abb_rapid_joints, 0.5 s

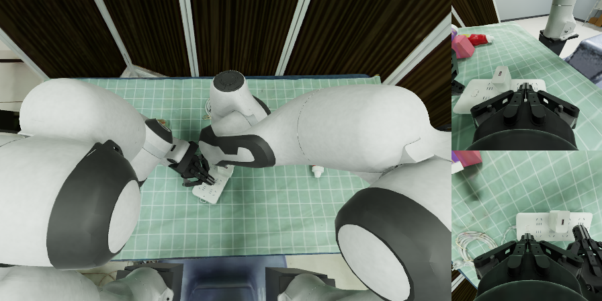R joints 11 19 19 -128 -11 146 106, 472 19 88, 0 0 -100, -92 40 0, 1. L joints -19 17 13 -144 -62 119 114, 342 69 62, -31 -70 -64, -92 40 1, 1. Camera 124 24 852, 38 -1 -92, 4 -100 2
T_ROB_R: MoveAbsJ [10.9,19.0,18.7,-128.2,-11.0,145.6,106.2], vmax, fine, tool0;
T_ROB_R: g_MoveTo 1.3;
T_ROB_L: MoveAbsJ [-19.5,16.7,13.1,-144.1,-62.0,119.0,114.3], vmax, fine, tool0;
T_ROB_L: g_MoveTo 1.4;

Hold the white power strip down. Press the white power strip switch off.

T_ROB_R: MoveAbsJ [12.3,23.1,17.1,-127.7,-13.4,149.3,108.1], vmax, fine, tool0;
T_ROB_R: g_MoveTo 0.2;
T_ROB_L: MoveAbsJ [-19.4,18.2,12.9,-143.7,-62.9,119.4,115.5], vmax, fine, tool0;
T_ROB_L: g_MoveTo 0.0;
